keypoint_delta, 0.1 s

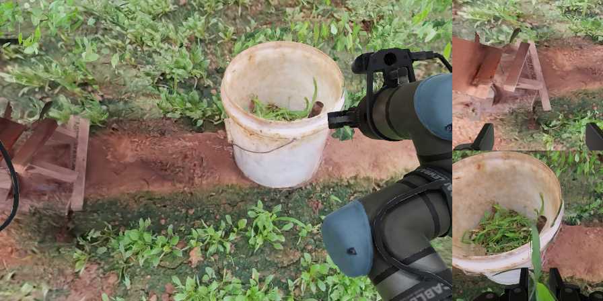R 225 622 425, -8 84 54, 99 0 15, 24. L -419 592 319, 5 88 47, 100 -2 -7, 88. Camera 1014, 0 87 50, 100 0 0

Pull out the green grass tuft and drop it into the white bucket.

R473459528535500507489499497
